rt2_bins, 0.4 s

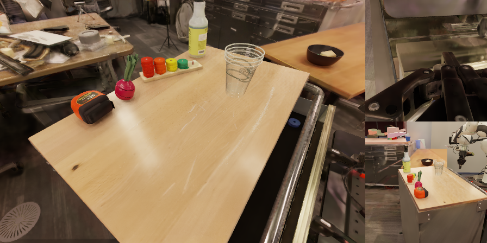R 201 -220 -16, 27 27 -93, -11 96 25, 0. Camera 354 401 302, 46 -56 -69, -78 -63 -1

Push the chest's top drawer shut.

0 137 125 67 114 116 123 254
